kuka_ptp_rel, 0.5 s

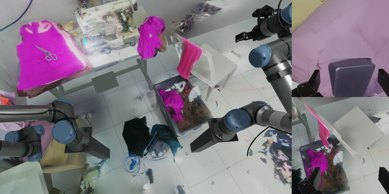R joints -72 -54 -112 -77 82 15, 374 -530 408, 47 0 -88, 1 -100 1, 88. L joints 17 -140 -142 19 72 -114, 99 897 -184, 26 21 -94, -62 78 0, 87. Camera -254 24 1093, 44 -1 -90, -7 -100 -2

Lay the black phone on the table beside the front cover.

L: PTP_REL {A1 -0.06, A2 -0.10, A3 -0.06, A4 0.04, A5 -0.01, A6 -0.03}
L: GRIP(47.2)
